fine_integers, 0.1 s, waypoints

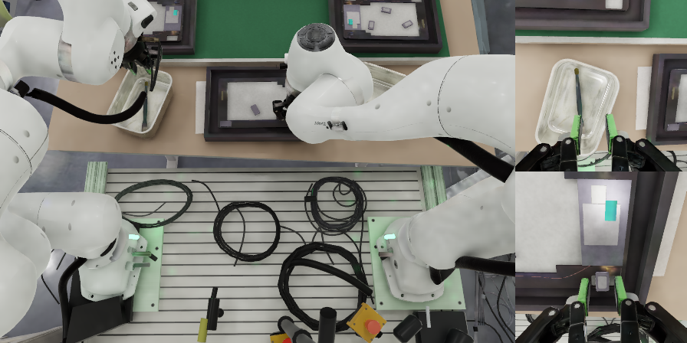R 299 -95 42, -1 0 -100, 7 -100 0, 27. L 378 286 159, 17 0 -99, 1 -100 0, 27. Camera -144 10 973, 31 0 -95, 0 -100 0
29888,-9529,4248,-31368,-1119,142,2692,37769,28648,15879,31292,99,2647,2675

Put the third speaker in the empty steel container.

30094,-9477,3934,-31411,-973,-43,2700,37759,28701,15871,31336,137,2640,2667
